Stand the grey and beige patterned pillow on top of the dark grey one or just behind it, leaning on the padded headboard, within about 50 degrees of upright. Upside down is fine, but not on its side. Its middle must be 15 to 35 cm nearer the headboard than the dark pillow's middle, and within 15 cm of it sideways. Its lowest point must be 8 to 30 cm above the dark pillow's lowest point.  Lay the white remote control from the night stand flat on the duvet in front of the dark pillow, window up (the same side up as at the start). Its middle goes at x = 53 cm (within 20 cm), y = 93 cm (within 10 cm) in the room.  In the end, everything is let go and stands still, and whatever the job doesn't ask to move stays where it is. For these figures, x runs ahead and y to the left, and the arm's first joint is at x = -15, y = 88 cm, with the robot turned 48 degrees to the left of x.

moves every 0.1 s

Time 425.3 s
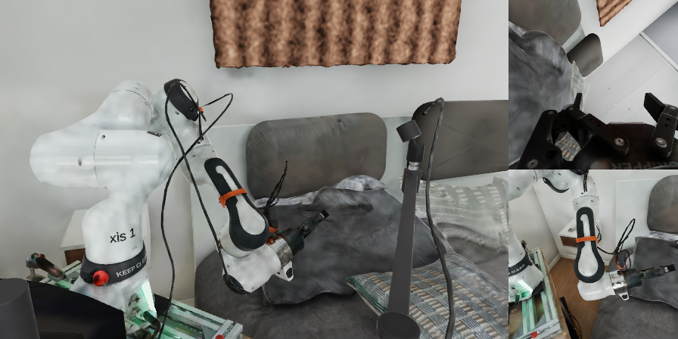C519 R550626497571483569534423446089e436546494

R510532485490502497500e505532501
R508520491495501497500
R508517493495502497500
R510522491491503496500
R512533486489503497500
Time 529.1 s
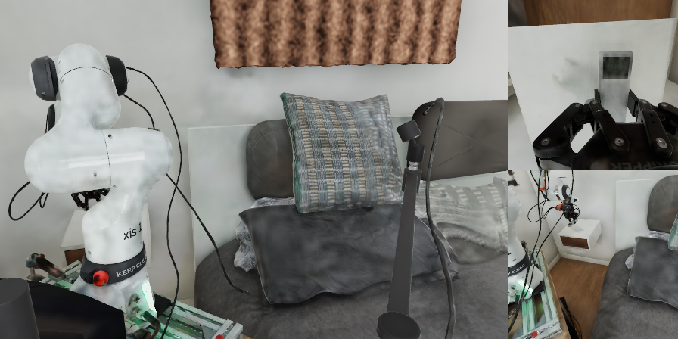C519 R349655562500600499403500477042e394520478

R538467479
R546469475
R555473471
R558476470
R560482469
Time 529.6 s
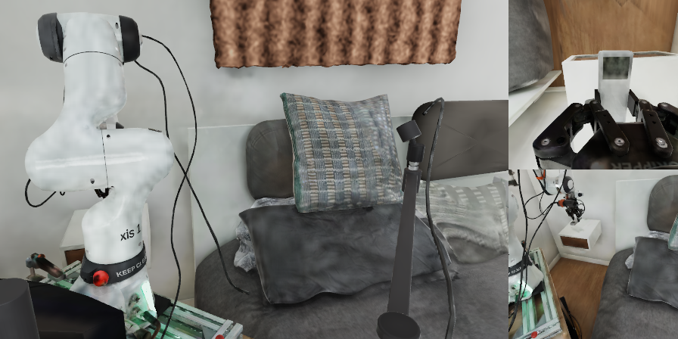C519 R376641550500600499403500477042e408498469

R560485470
R561488470
R561489471
R562491471
R562492472
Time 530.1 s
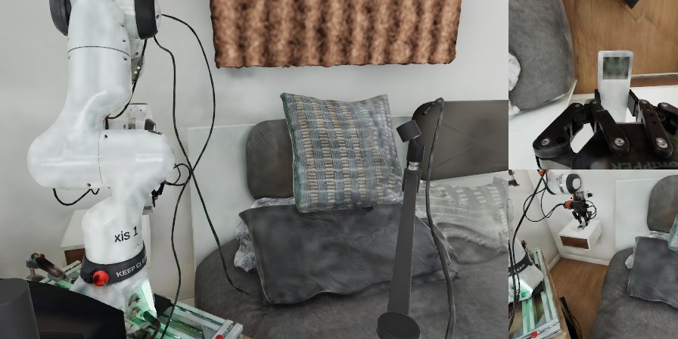C519 R409636536500600499403500477042e423486459

R562494472
R562495472
R562497472
R561498473
R561499473
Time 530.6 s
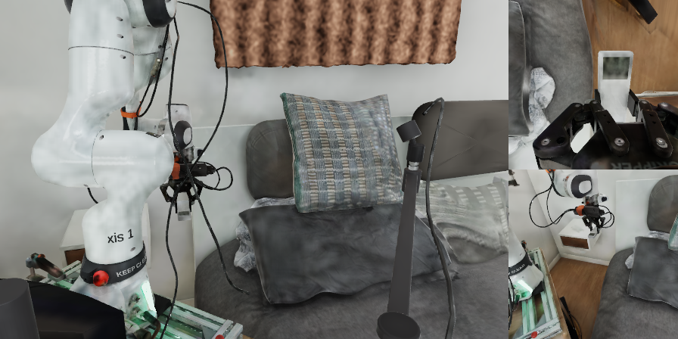C519 R443634523500600499403500477042e434481450

R561500474
R562501474
R562503474
R562504474
R562506475
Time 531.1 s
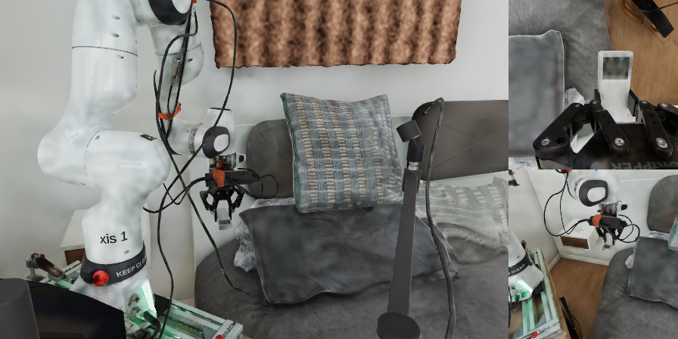C519 R477636510500600499403500477042e444481448

R562508476
R562509477
R562510477
R562511477
R562513477
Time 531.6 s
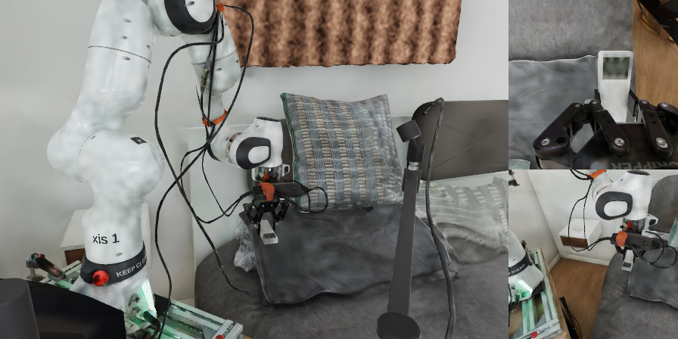C519 R508640499500600499403500477042e456485450

R561514478
R561517479
R561518479
R560521480
R560523480
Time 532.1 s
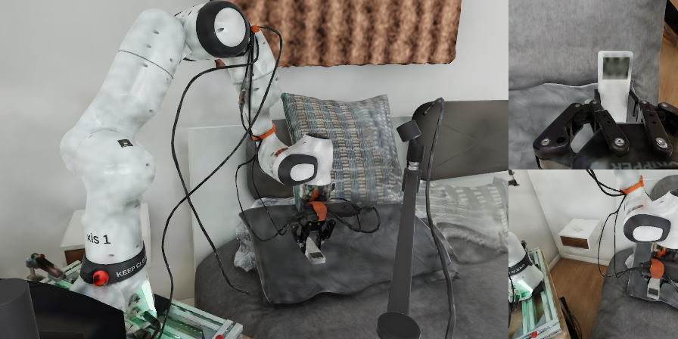C519 R544650486500600499403500477042e476499452

R559526481501499501490
R558529481
R556533482e535545498
R555537484e532550498
R550543486
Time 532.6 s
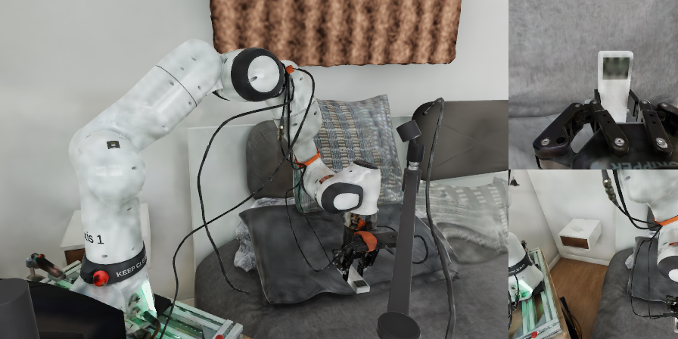C519 R574668476500600499403499476042e494522451

R548546486
R539550488
R532551492
R521548497
R516544499
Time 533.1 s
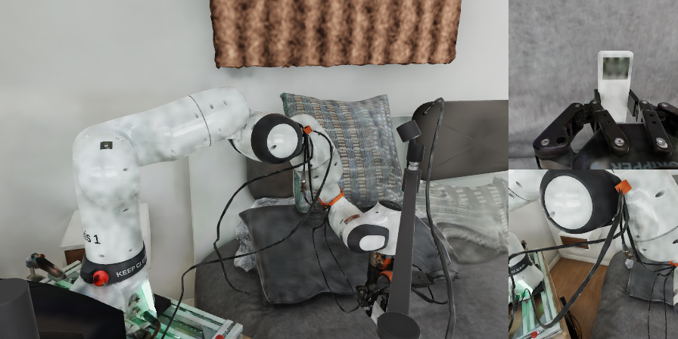C519 R589692471499600499403499476042e504551447

R510534500
R506528500
R503518500
R502512501
R502504501
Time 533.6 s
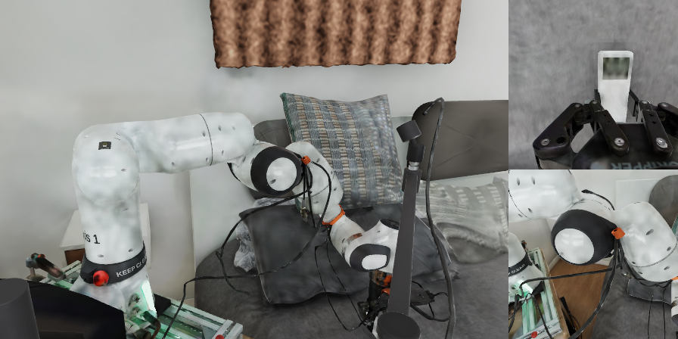C519 R592706470499600500403499476042e503567445

hold
hold
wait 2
R500502500
R500506500
R500507500
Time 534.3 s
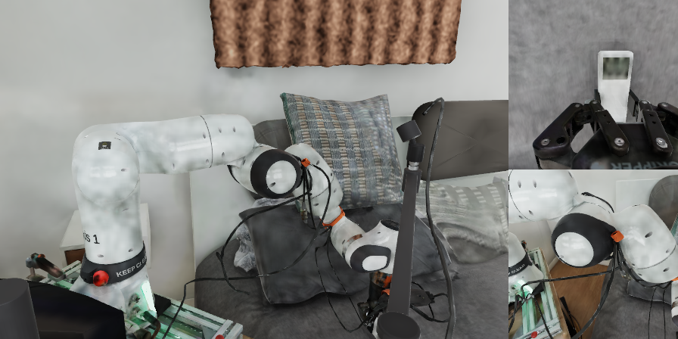C519 R592707470499600500403499476042e503569444

R501508500
R501506501
R501506501
R500507500
R500500500
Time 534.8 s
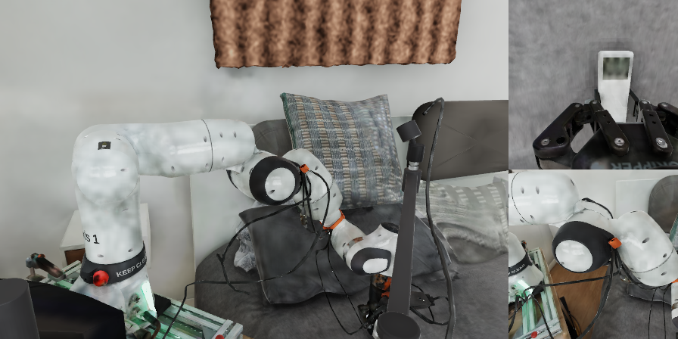C519 R592709471499600500403499476042e503572444

hold
hold
hold
hold
R500500500500500501527
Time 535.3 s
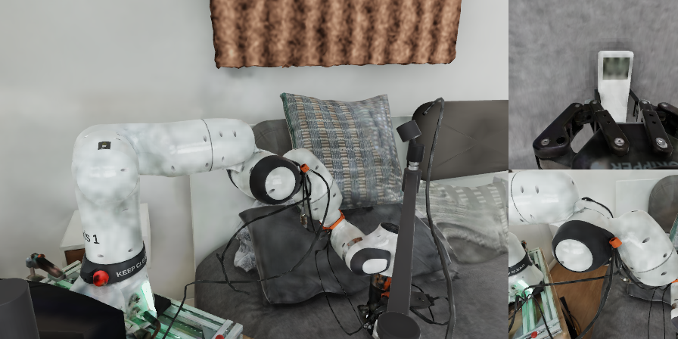C519 R592709471499600500403499476042e503572444

R500500500500500501527
R500500500500500500527
R501501500500500500519
R500501500500500500510
hold
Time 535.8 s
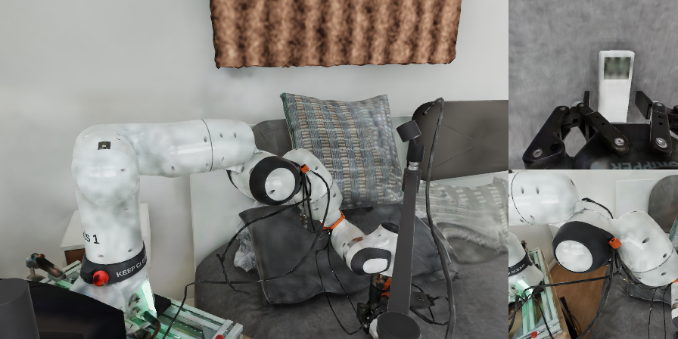C519 R592709471499600500403499476069e503572444

hold
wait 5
R499494500
R500488500
R500483500
R499484501
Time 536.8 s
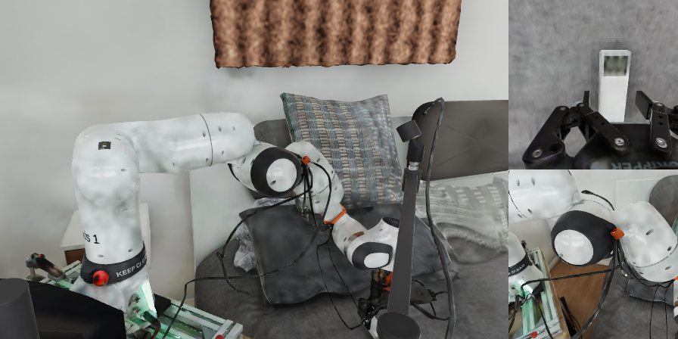C519 R593705471499600500403499477069e503568444

R498475500
R499463500
R499454500
R497456500
R497461499
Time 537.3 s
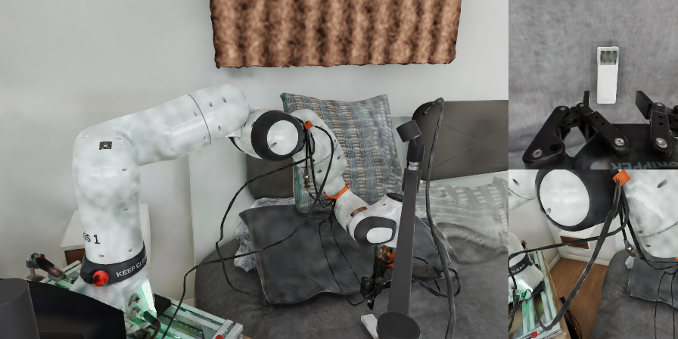C519 R593684471499600500403499477069e504548446

R497460500
R498475500
R497493500
R498505499
R500503500
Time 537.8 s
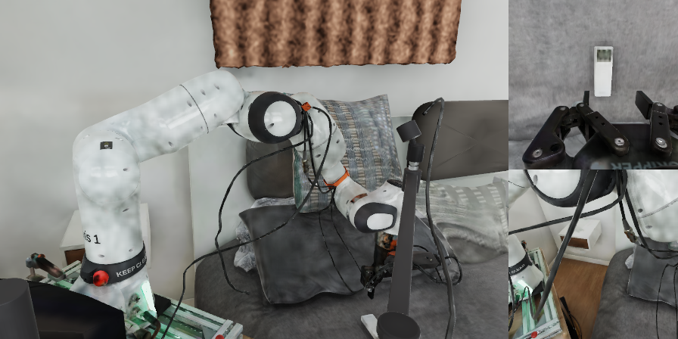C519 R592677470499600500403499477069e503539446

R501498501
hold
hold
hold
hold
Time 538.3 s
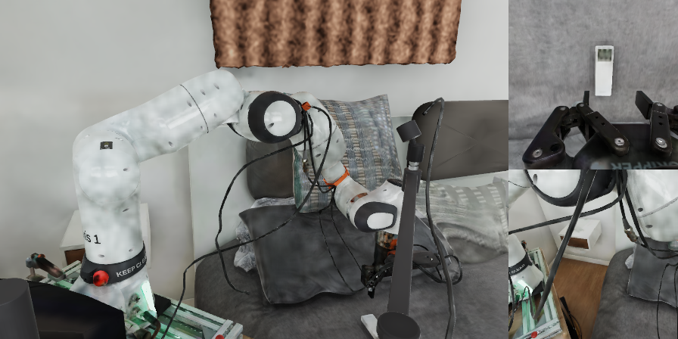C519 R592676471499600500403499476069e503539447

hold
hold
hold
hold
hold
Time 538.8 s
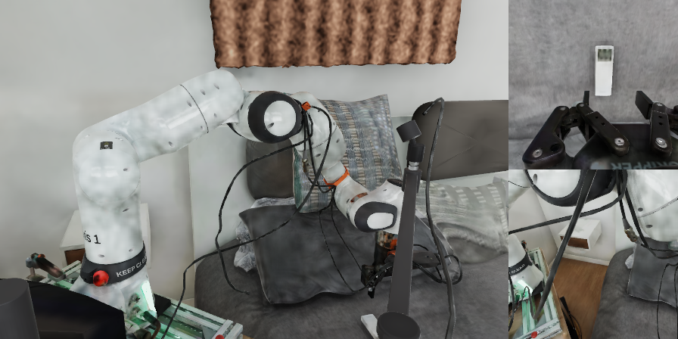C519 R592676471499600500403499476069e503539447

hold
hold
hold
hold
hold
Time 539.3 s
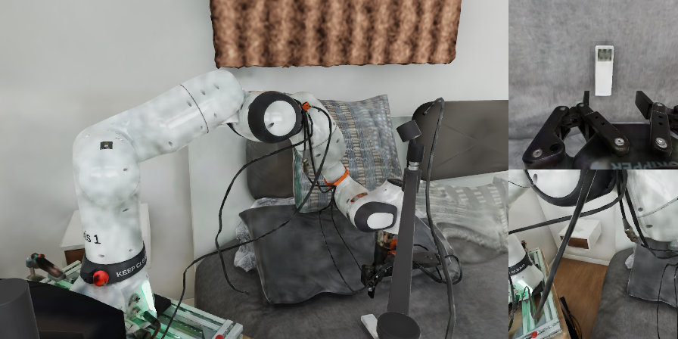C519 R592676471499600500403499476069e503539447

done
